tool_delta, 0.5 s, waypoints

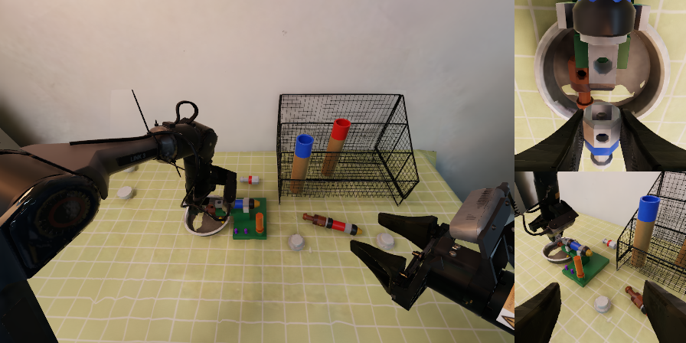R 171 310 159, -58 37 72, 78 3 62, 69. L -162 472 334, -19 98 1, 0 1 -100, 27. Camera 548, -2 73 69, 100 2 0

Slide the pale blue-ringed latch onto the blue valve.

R500500500500500500501 L513499498501502500473
